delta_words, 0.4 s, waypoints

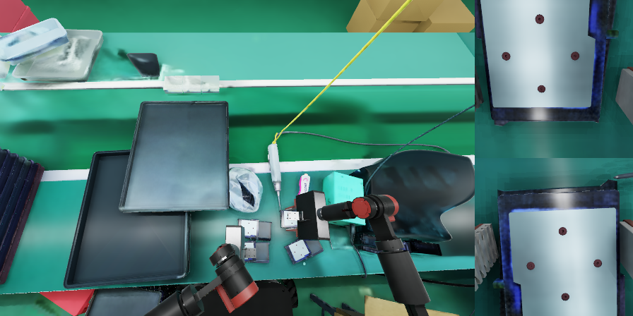R 210 747 91, -34 94 2, 5 0 100, 65. L 32 739 -16, 17 99 -1, -2 0 -100, 70. Camera 763, 3 91 40, 100 -3 0

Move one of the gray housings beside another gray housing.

R right 0 close 41 L down 4 tipaway 0 open 1
